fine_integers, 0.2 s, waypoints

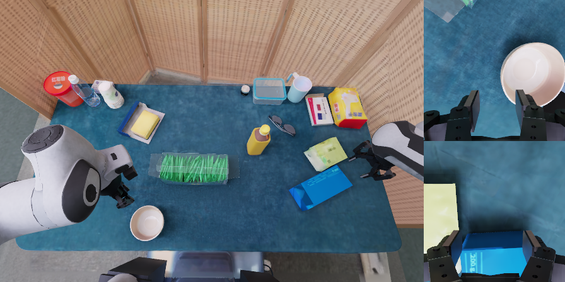R 507 -528 95, -8 12 -99, -86 -51 1, 56. L 310 252 177, -16 -13 -98, -74 -64 20, 34. Camera 252 -10 841, 37 3 -93, 11 -99 1
50676,-52765,9484,-26678,15179,1988,5601,31042,25179,17710,26898,-12241,-1336,3404

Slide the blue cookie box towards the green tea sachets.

49780,-52880,8332,-26753,15041,1964,5624,31049,25172,17726,26896,-12241,-1337,3374
